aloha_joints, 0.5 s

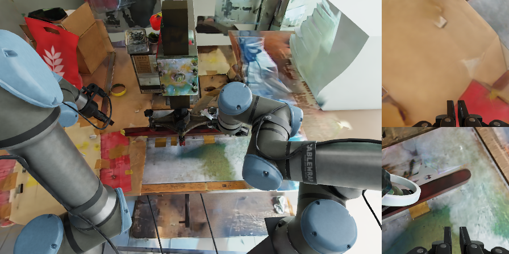R joints -25 -70 -137 -61 68 88, 346 -167 146, 37 -15 -92, -40 -92 -1, 13. L joints -64 -100 -128 -39 68 65, 504 331 53, 21 -34 -92, -66 -74 13, 8. Camera -116 -13 764, 63 -2 -78, -4 -100 -1
[-1.119, -1.739, -2.234, -0.689, 1.194, 1.130, 0.09, -0.436, -1.217, -2.386, -1.069, 1.183, 1.531, 0.15]

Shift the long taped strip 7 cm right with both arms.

[-1.187, -1.918, -2.049, -1.050, 0.956, 2.044, 0.00, -0.180, -1.441, -2.592, -0.745, 0.869, 1.739, 0.00]
